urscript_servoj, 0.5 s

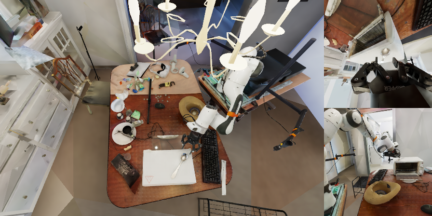R joints 41 43 -7 -94 46 181 -39, 723 413 255, 61 34 -72, -49 87 -1, 58. Camera 991 578 1195, -24 -49 -84, -90 43 0
servoj([0.7125, 0.7504, -0.1280, -1.6350, 0.7971, 3.1632, -0.6720])
rq_move(87)

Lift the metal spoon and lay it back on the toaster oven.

servoj([0.7184, 0.7911, -0.1264, -1.5807, 0.7883, 3.1514, -0.6609])
rq_move(89)
